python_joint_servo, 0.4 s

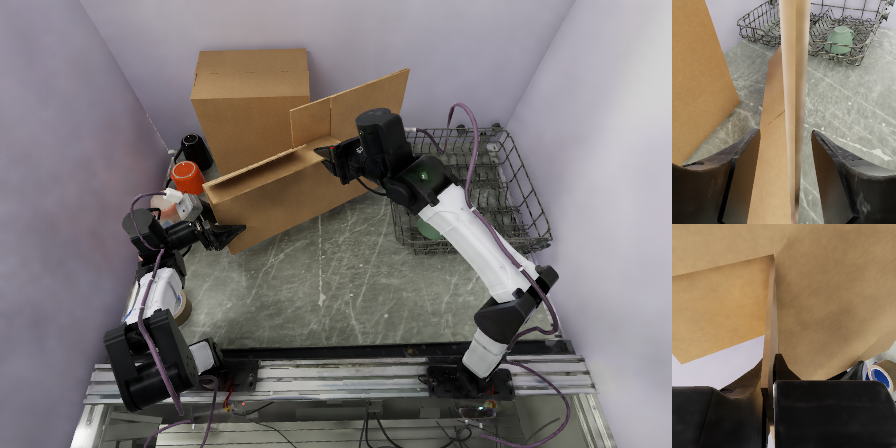R joints 45 99 117 -43 10 97, 355 51 413, 76 50 -42, -37 -20 -91, 3. L joints 25 68 32 37 82 3, 302 255 239, 53 -85 2, -84 -53 -6, 45. Camera -178 9 956, 55 2 -83, 3 -100 0
right.servo_j([0.780, 1.733, 2.039, -0.747, 0.176, 1.688])
right.gripper.move(0.003)
left.servo_j([0.435, 1.196, 0.563, 0.644, 1.431, 0.047])
left.gripper.move(0.045)

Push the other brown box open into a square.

right.servo_j([0.781, 1.731, 2.035, -0.735, 0.174, 1.690])
right.gripper.move(0.000)
left.gripper.move(0.046)
